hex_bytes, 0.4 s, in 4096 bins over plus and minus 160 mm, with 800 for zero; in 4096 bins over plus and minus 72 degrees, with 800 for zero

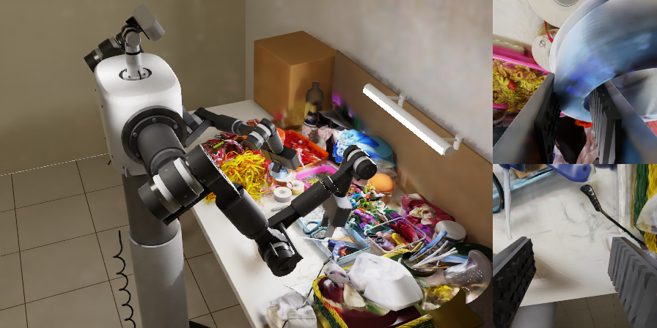R 254 1174 1355, -19 98 -3, 14 0 -99, 45. L 152 1226 1755, 28 89 35, -78 0 62, 18. Camera 1342, 0 56 83, 100 0 0

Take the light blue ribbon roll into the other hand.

6A329980F8506EA8E0852BB46265A1986801B0CF7E
